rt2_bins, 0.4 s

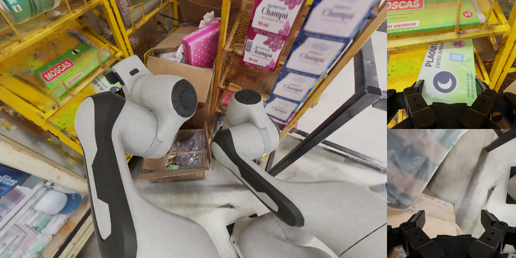R 325 -222 314, -1 -1 -100, -100 -2 1, 85. L 537 112 577, 75 47 -47, 51 -86 -3, 71. Camera 93 16 952, 50 -18 -84, -34 -94 0

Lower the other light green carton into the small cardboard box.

0 128 128 128 128 128 128 0 97 103 124 110 160 123 159
